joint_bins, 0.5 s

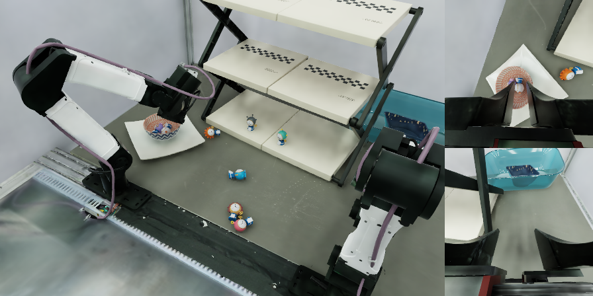R joints -3 79 7 60 -4 4, 333 -310 77, 97 1 -23, -1 -100 -9, 86. L joints -25 64 30 -14 -47 -18, 274 308 98, 71 47 -52, 35 -88 -32, 27. Camera -395 -261 700, 65 38 -65, 51 -86 0

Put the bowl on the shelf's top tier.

128 128 128 128 128 128 255 120 134 124 146 117 134 79
